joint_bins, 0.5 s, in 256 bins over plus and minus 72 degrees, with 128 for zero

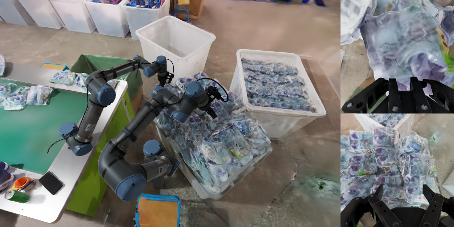R joints -118 -53 -113 -76 82 15, 216 -615 418, 34 -35 -87, -73 -69 0, 88. L joints -122 -133 -56 -80 90 61, 586 -222 148, 0 0 -100, -100 8 0, 25. Camera -433 -527 1234, 57 13 -81, 23 -97 0

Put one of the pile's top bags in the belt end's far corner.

128 128 128 128 128 128 255 129 132 134 118 128 129 1
